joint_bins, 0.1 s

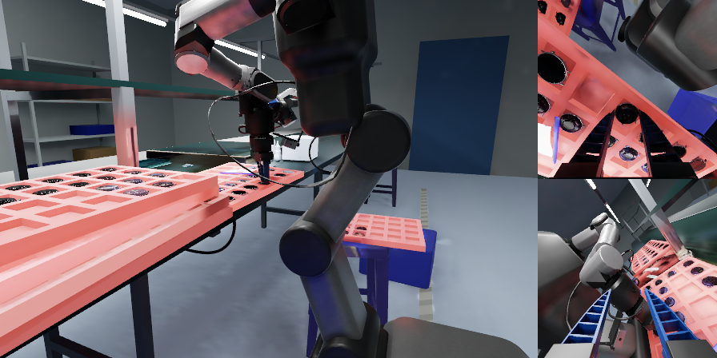R joints -11 -69 36 -92 18 -74 8, 243 -138 238, 0 100 0, 75 0 -66, 59. L joints -82 16 -97 -101 -112 -65 -55, 186 -67 26, -6 -6 -100, -59 81 -2, 43. Camera -201 862 245, 36 -91 -21, -93 -37 0

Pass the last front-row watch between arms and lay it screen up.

128 128 128 128 128 128 128 151 126 135 131 120 129 128 127 80
